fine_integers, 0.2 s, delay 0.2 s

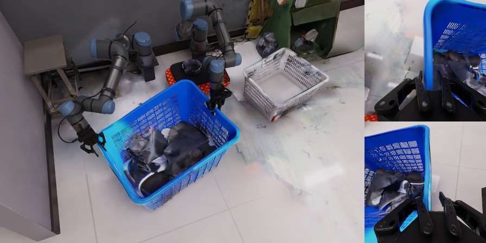R 807 -698 369, 54 26 -80, 25 -96 -14, 45. L 774 11 357, 35 -8 -94, 25 -95 17, 44. Camera 1612 -508 1650, -54 19 -82, 35 94 -1
80696,-69789,36918,-27814,-2983,-8783,4539,77390,1056,35661,29411,4270,5078,4423

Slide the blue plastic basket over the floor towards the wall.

80297,-70989,36418,-27870,-2919,-8762,4487,77229,151,35319,29404,4264,4986,4464
